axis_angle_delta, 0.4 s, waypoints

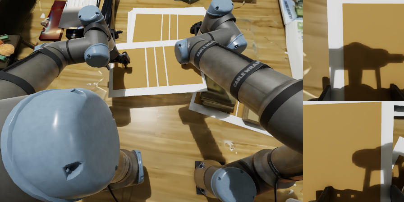R 547 -177 97, -1 5 -100, 10 -99 -5, 88. L 503 217 100, 1 -5 -100, 11 -99 5, 88. Camera 82 4 753, 35 4 -94, 5 -100 -3

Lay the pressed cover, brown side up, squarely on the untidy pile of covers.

right position: 10.1 -4.2 0.2; rotation: 0.12 0.01 -0.99 3.9
left position: 12.8 -5.1 -0.1; rotation: -0.11 0.00 -0.99 4.3
